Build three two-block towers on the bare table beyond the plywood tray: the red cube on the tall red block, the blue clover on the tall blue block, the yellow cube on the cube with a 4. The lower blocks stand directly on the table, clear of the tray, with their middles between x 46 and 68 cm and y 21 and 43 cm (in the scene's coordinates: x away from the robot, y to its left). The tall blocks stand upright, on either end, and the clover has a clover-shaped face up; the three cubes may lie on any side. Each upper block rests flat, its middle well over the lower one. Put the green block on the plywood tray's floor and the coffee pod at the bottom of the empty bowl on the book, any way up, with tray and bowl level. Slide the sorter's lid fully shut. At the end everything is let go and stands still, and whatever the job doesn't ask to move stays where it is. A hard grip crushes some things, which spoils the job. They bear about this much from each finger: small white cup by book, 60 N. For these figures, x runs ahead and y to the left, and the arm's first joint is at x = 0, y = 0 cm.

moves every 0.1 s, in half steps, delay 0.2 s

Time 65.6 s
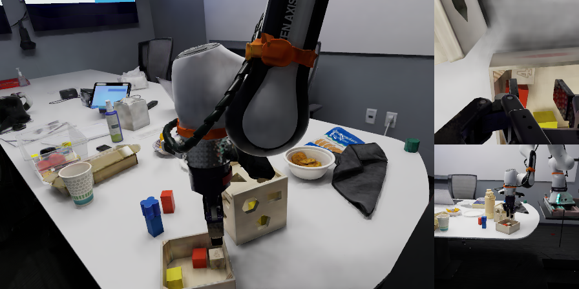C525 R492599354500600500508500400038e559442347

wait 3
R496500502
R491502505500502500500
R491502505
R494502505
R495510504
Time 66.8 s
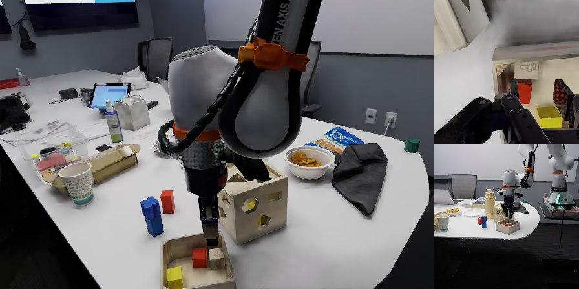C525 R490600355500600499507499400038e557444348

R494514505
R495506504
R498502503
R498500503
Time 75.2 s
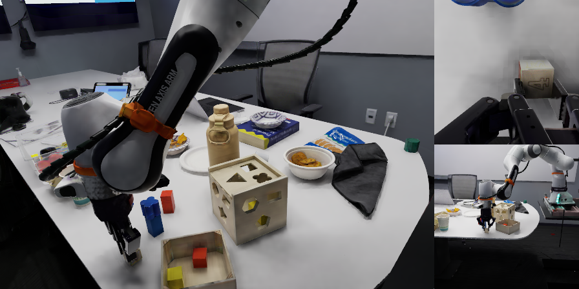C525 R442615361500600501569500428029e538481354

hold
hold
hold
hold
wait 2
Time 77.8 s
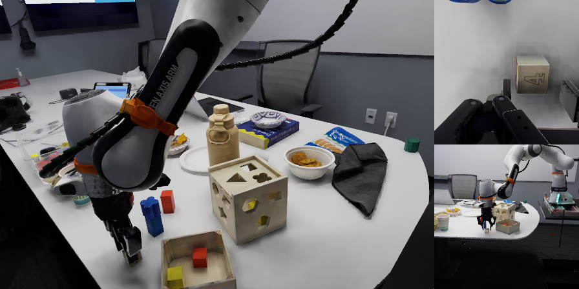C525 R442611360499600500569501428050e540476354

R604416457498550496500
R624434444498564496500
R633452439500566497500
R635460440501566496500
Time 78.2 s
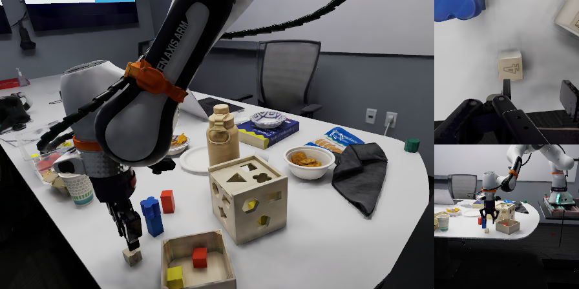C525 R450600355499600500554500416050e544464352

R620468449502560497492
R603472459501556498492
R574490474501540498494
R549508485500524500500
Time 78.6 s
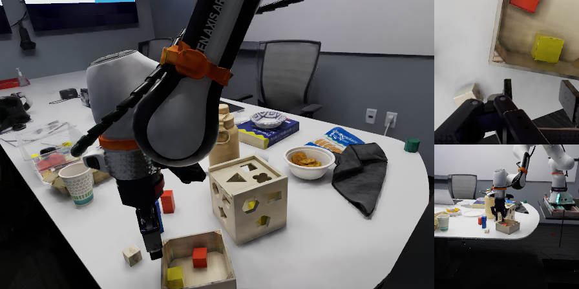C525 R466598347500600500527500404042e549453347

R529508495500514500500
R516504499500508500500
R507496501500506500500
R503494500
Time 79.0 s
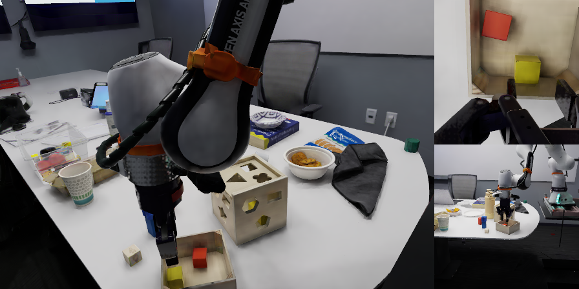C525 R472600345500600500519500402042e551450345

R501492498
R502492497
R502492497
R503492500
R503494500
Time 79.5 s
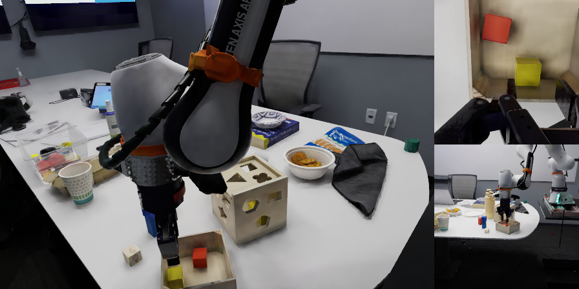C525 R472600345500600499518499402042e551450344

R504494501
R504498501
hold
hold
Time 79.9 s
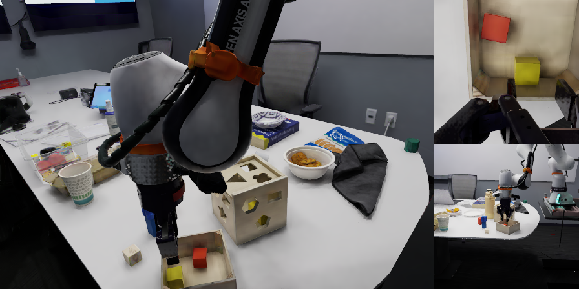C525 R472599345500600500517500401042e551449344

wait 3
R496510499
R493518499
R490528500
R487538500500502500500
R486536499
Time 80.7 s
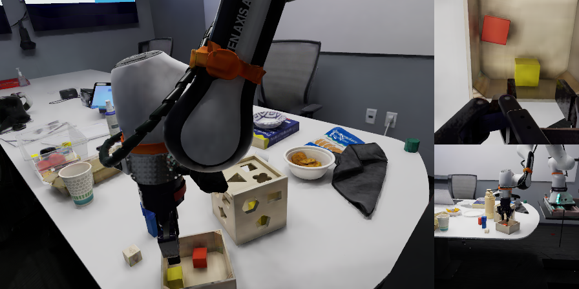C525 R472599345500600500517500401042e551449344

R483530499
R480524500
R479518501
R479516501
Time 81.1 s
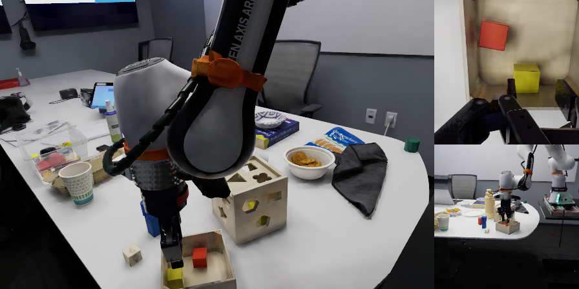C525 R473601345501600500516500401042e550451344

R479516501
R482516501
R487514500
R493518499
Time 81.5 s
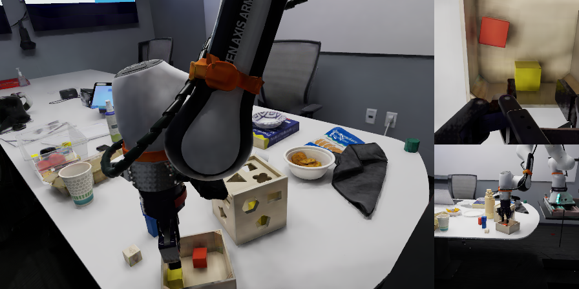C525 R472602345500600500516500401042e550452344

R497520500
R499522502
R502522501
R502522501
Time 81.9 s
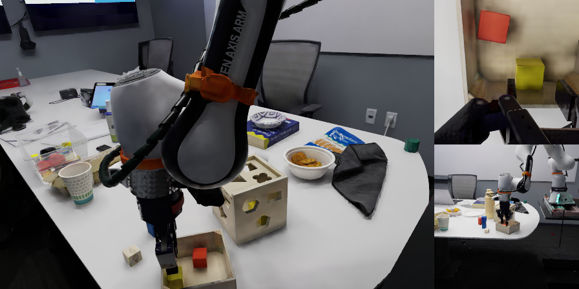C525 R470606345500600499516499401042e548455344

R502522501
R502522501
R500522503
R500514503
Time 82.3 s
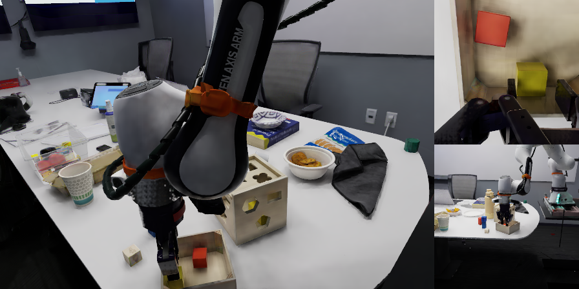C525 R471610344500600499516499401042e546457344

R500514503
R500512503
R502510501
R502512501
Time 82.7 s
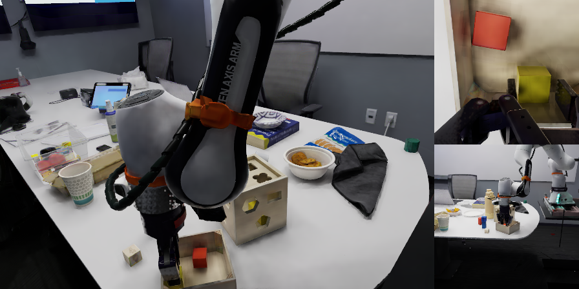C525 R470613345500600499516499401042e544460344

R502514501
R502512501
R500508503
hold
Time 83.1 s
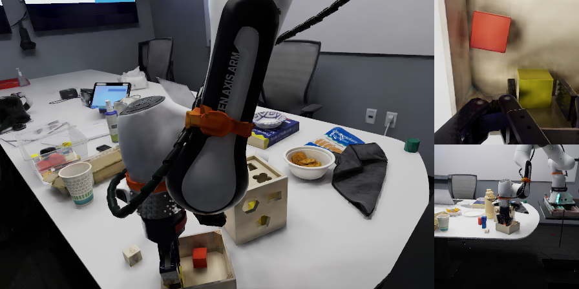C525 R470615344500600499516499401042e544461344

R500498503
R503496502
R503496502
R503496502
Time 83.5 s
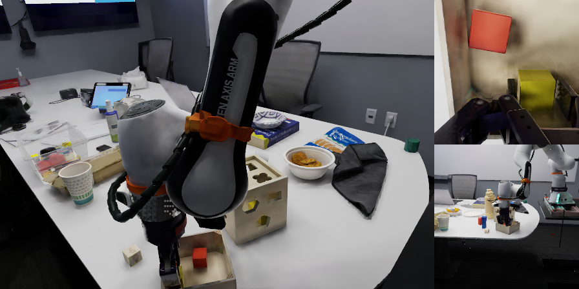C525 R470616344500600499516499401042e543462344

R503496502
R504496501
R504496501
R504496501
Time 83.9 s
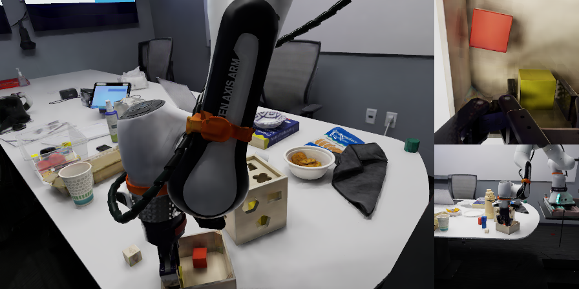C525 R470616345500600500516500401042e543462344

R504496501
R504496501
R504496501
R504496501
R504496501
R504496501
R504496501
R506496499
R504496498
R501496498
hold
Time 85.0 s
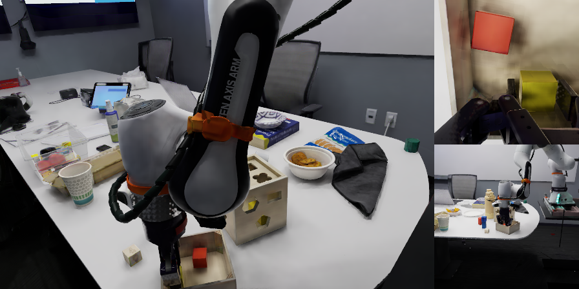C525 R471616345500600500516500401042e543462344

hold
hold
hold
hold
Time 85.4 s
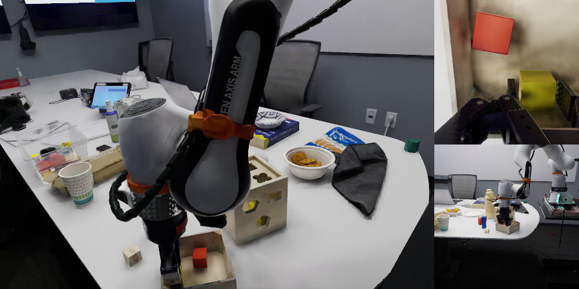C525 R471615345500600500516500401042e543461344

R501502498500500500460
R501502498500500500460
R501502498500500500460
R498502499500500500470
R498502499500500500471
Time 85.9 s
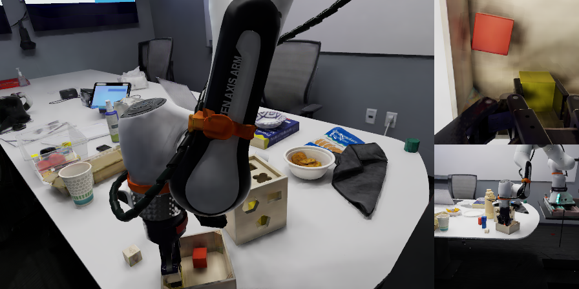C525 R471615345500600500516500401030e544461344

R498502499500500500471
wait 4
R510482497
R521462496
R524434496
R522410497
R513386503
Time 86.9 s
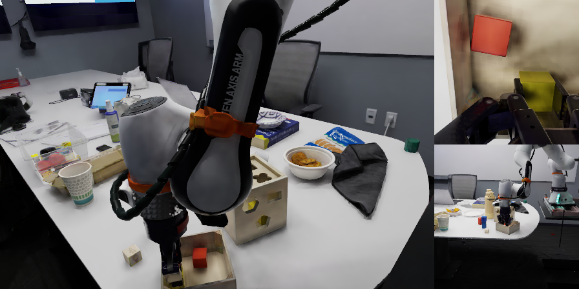C525 R472613344500600500516500401030e545458344

R511370506
R478392526498482496490
R448420544498462496490
R413466564498442496490
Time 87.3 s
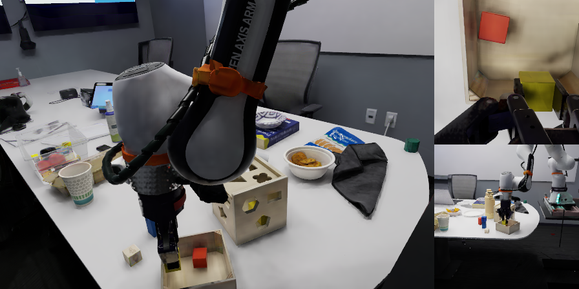C525 R470598345499600501518502402030e550451344

R382504580497430498490
R373528581497430498490
R371546577495432496490
R392562561495444496490
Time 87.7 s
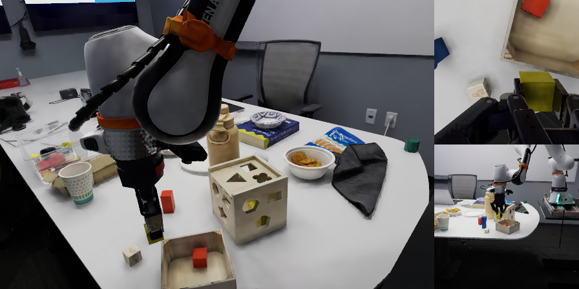C525 R459591354499600502546502411030e551452348

R409572546494456498490
R435576528496472499490
R455574516496482499490
R471566508496490499490
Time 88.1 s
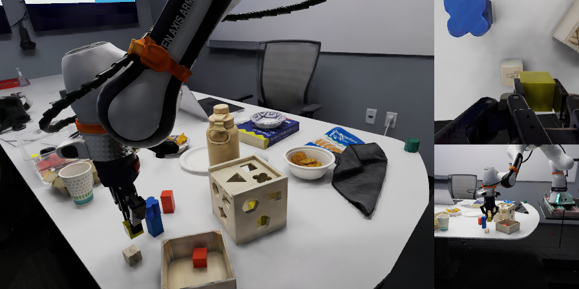C525 R448598362500600502565502424030e545464353

R478556506496494499490
R481538505497494500490
R481524505497496500490
R481514505
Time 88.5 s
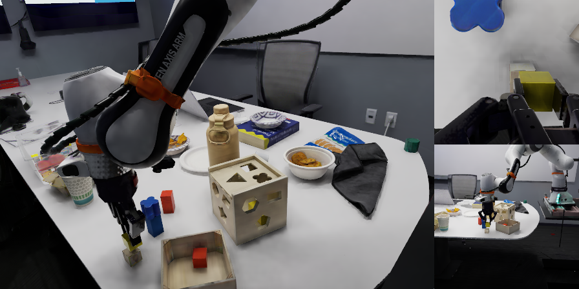C525 R446606362501600501567500426030e542471355

R481510505
R484508505
R486510505
R490510503
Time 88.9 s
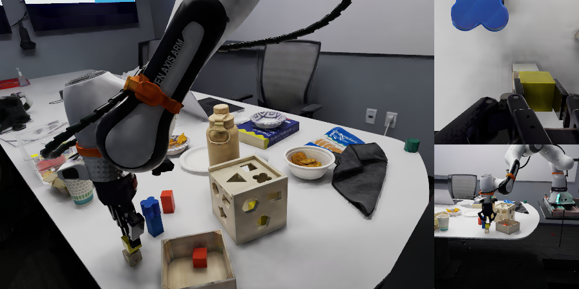C525 R445606363500600501567501426030e541473355

R494508501
R497508500
R500508500
R501508498
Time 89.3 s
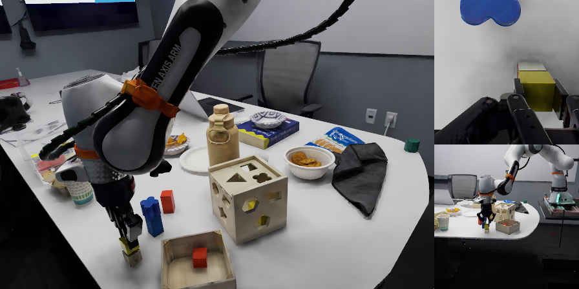C525 R444608363501600501569500427030e541474355

R503510500
R503506500
hold
R503502500
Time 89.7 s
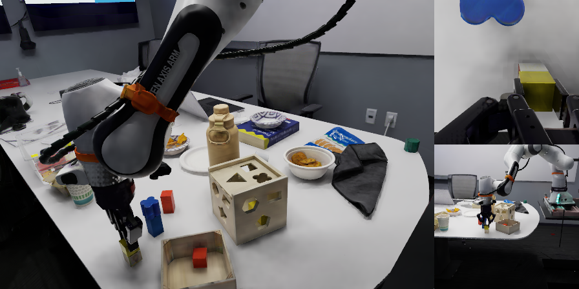C525 R444609363501600501569500427030e540476355

R504502498
R504502498
R504502498
R504502498
R504502498
R504502498
R504502498
R504502498
R504502498
R504502498
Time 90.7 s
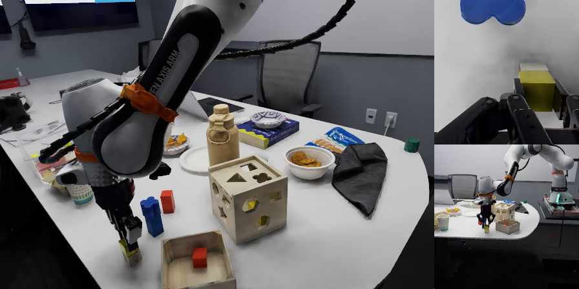C525 R444609363501600500568500427030e540476355

R504502498
R503502500
R503502500
hold
R503502500
R503502500500498500521
R503502500500498500521
R503502500500498500521
R500498500499500502514
R492490501500500503505
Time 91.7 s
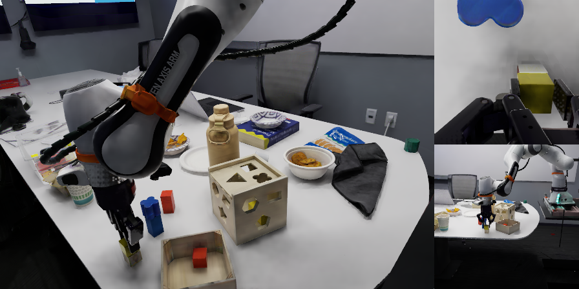C525 R445611363502600500569499427045e540476356

R488486503
R490486503
R493488502
R496488502
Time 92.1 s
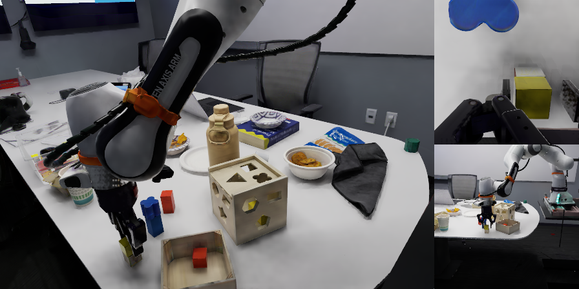C525 R445611363501600500569499427051e540476356

R498492503
R499496502
hold
R511480499
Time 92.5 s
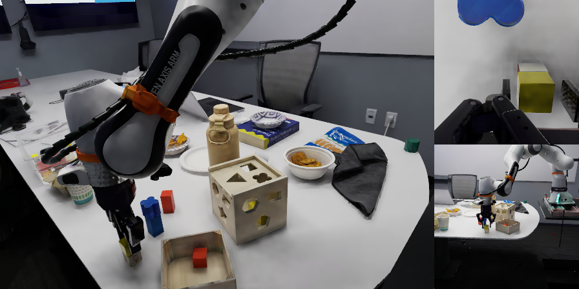C525 R444609363500600500569500427051e540476356

R517458498
R521426496
R526402495
R556406490500482497500
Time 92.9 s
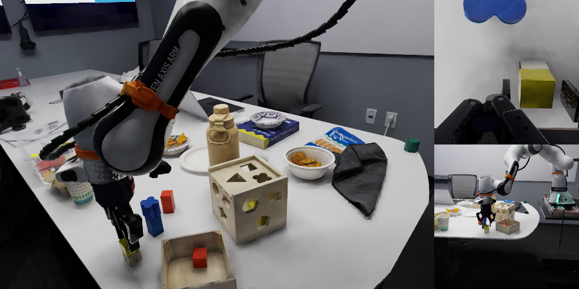C525 R443606363499600500569501427051e542472356

R585420485501462496500
R620456479499440494500
R641486478501426496500
R654504478501418498500
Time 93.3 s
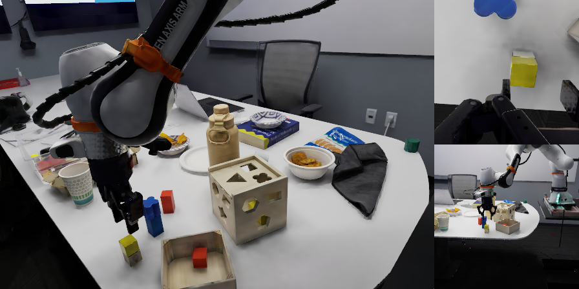C525 R449594361499600499579500438051e547462357

R660510477503416500500
R650508477503422500491
R637502477503428502491
R602506483503446502493
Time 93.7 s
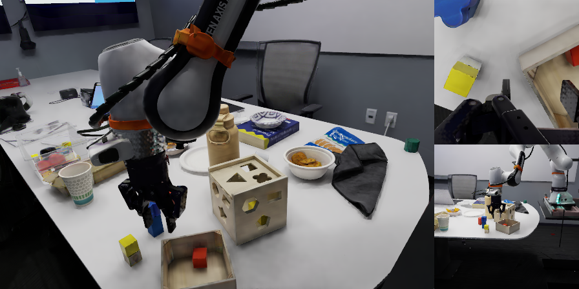C525 R469596358501600499597498474049e554453360

R574514489503460502500
R542510495503476502500
R520506498502488504500
R508498503502494504500
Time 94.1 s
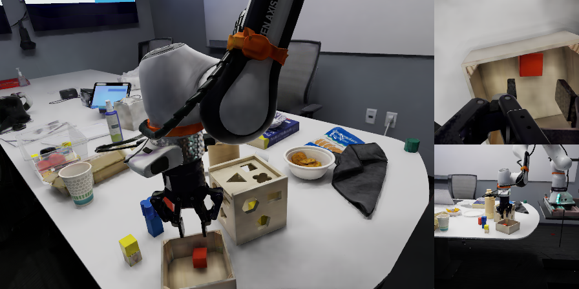C525 R482599355502600499600498497042e559448361

R502496507
R501494508
R499494507
R499496507
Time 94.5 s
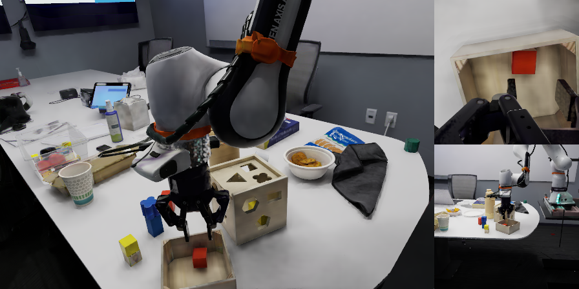C525 R483599355501600499600499499042e559448361

R501496506
hold
hold
hold
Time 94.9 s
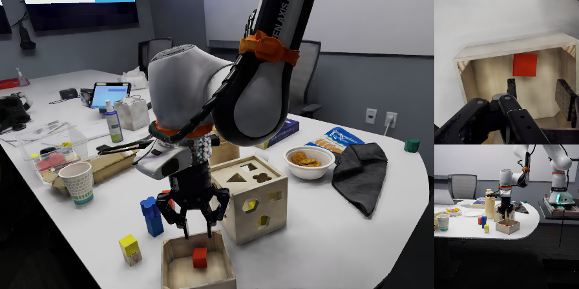C525 R483599356500600500600500501042e559447361

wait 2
R497512500
R494520501
R490530500
R487538497
R486536495
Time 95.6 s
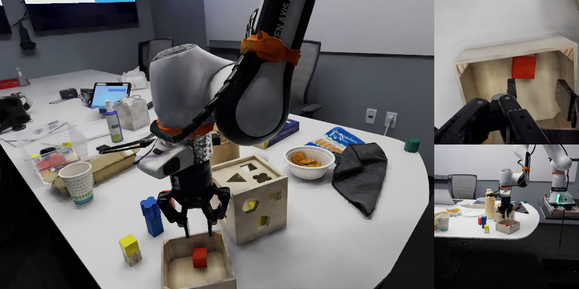C525 R483599357500600500600500501042e559448361

R483530492
R482524494
R479518494
R480516497
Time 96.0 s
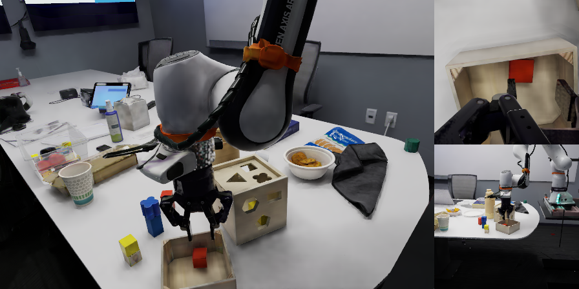C525 R484601356500600500600500501042e559449361

R480516497
R482516497
R490514497
R496518499
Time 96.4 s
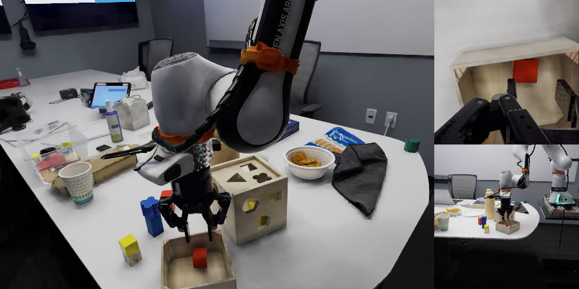C525 R482602356500600500600500500042e557450361

R499520502
R502522501
R500522500
R500522500
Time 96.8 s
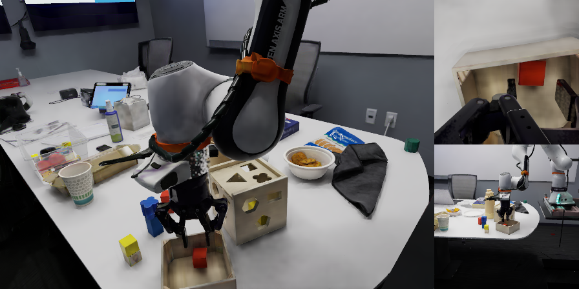C525 R482606356501600500600499500042e555453362

R500524500
R500524500
R498524499
R498522499
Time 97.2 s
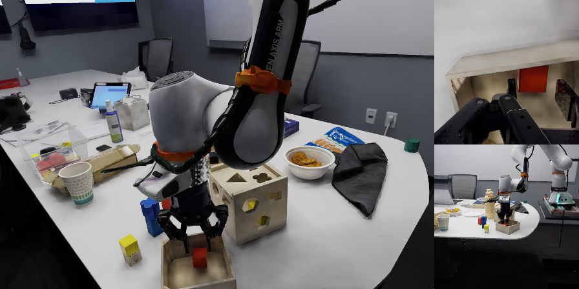C525 R482610356501600500600499500042e553456362

R498518499
R497514500
R497512500
R499514502
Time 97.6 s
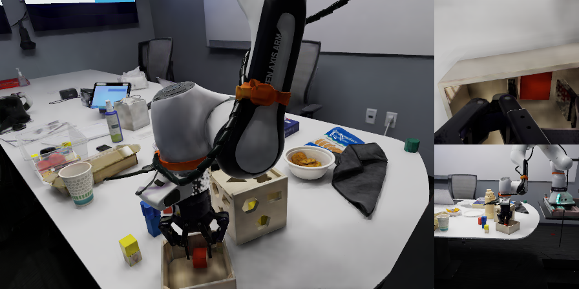C525 R482614356501600500600499500042e551458362

R500512500
R500508500
hold
hold
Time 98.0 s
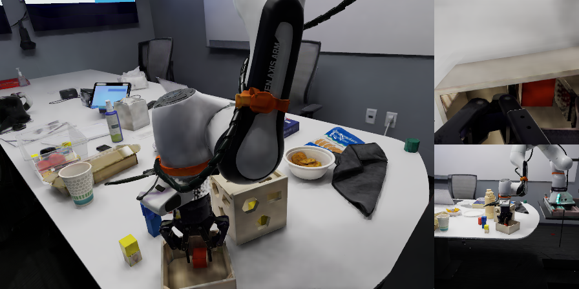C525 R482616356501600500600499500042e550460362

R500496500
R501496498
R501496498
R501496498
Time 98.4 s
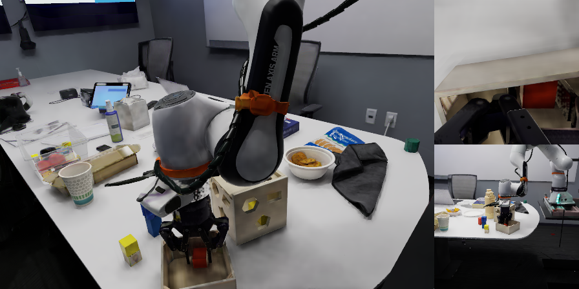C525 R481616356501600500600499500042e550461362

R504496498
R504496498
R504496498
R506496499
R506496499
R506496499
R503496500
R503496500
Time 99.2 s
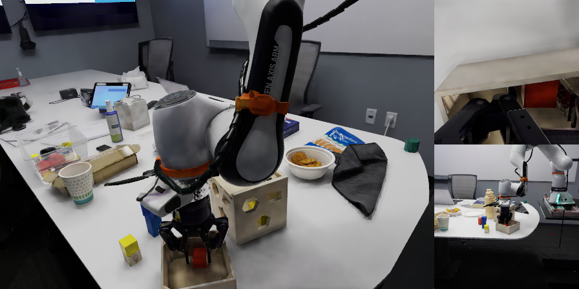C525 R481616356500600500600500500042e550460362

R502496501
R502496501
R502496501
R502496501
R502496501
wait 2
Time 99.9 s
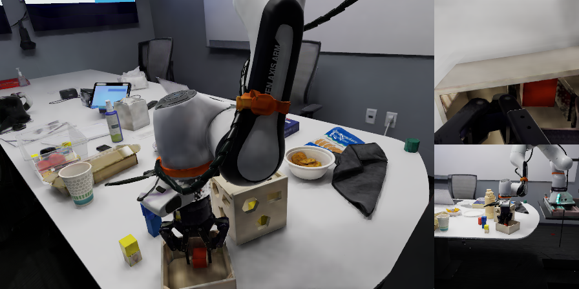C525 R481616356500600500600500500042e550460362

hold
hold
hold
R500500500500500500460
R500500500500500500460
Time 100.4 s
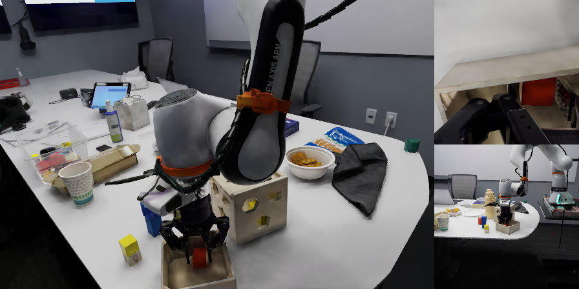C525 R482616356500600500600500500042e550460362

R500500500500500500461
R500500500500500500471
R500500500500500500472
R500500500500500500472
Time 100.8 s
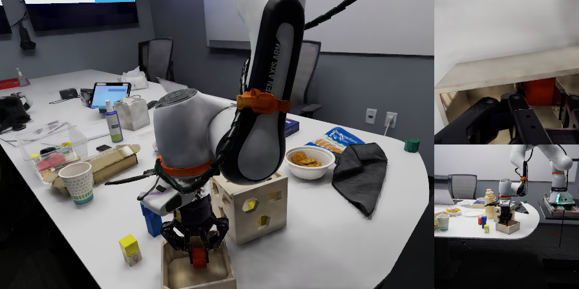C525 R482616356500600500600500500029e551459362

R500500500500500500472
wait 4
R508480499
R517460498
R517434498
R515412497
R512388497
R512372497
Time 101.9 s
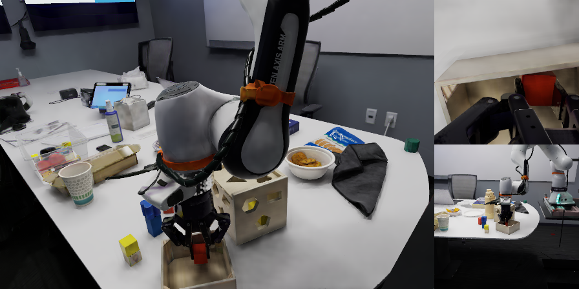C525 R482610356499600501600501500029e554455361

R505372514
R497376533
R468414574
R441452606
